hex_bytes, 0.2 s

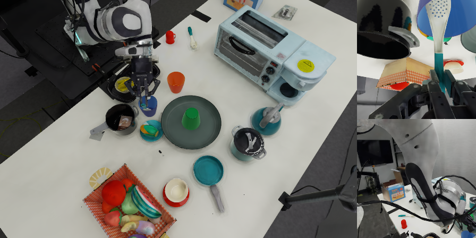R -125 737 441, 3 66 -75, 100 1 4, 16. Camera 880, 1 89 45, 100 -1 0

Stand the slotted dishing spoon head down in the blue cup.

81D80481E7ED7F8808FFE
